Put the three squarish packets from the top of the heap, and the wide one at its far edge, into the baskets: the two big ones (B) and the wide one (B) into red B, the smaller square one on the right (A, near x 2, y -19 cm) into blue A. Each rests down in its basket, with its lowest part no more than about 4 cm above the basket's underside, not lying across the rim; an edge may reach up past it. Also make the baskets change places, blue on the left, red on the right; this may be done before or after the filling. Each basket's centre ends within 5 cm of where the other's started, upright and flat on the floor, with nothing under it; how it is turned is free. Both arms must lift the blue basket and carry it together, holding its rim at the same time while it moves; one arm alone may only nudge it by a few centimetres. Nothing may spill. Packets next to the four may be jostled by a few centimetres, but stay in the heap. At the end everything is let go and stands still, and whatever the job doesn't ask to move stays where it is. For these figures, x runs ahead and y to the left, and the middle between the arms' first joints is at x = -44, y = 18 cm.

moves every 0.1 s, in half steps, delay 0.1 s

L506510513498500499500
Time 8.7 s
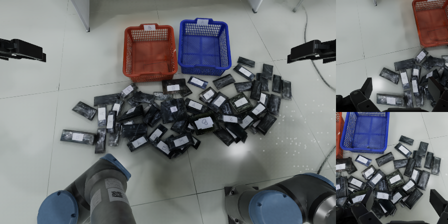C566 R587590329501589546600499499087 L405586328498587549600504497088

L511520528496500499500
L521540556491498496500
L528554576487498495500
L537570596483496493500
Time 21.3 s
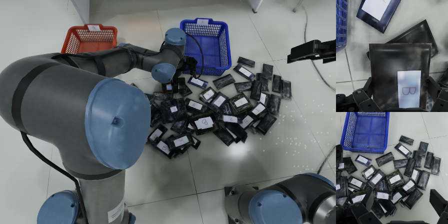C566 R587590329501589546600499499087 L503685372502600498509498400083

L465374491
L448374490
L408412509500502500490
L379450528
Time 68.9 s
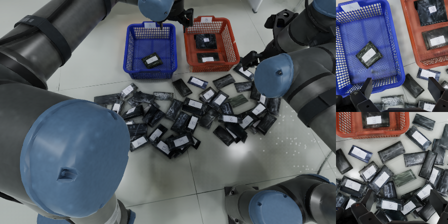C566 R577627350499597526600501500087 L501622397505597525598500482088

done
